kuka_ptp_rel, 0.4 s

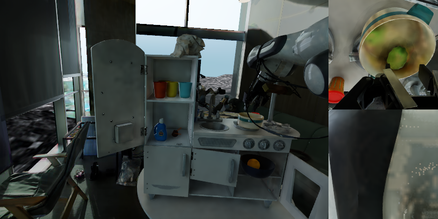R joints 13 26 -53 -84 36 115 -28, 668 -314 117, 37 2 -93, 27 95 13, 47. Camera 50 510 318, 87 -44 -23, -45 -89 3

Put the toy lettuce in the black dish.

PTP_REL {A1 -0.40, A2 2.78, A3 0.40, A4 0.15, A5 0.31, A6 -0.48, A7 2.95}
GRIP(47.5)
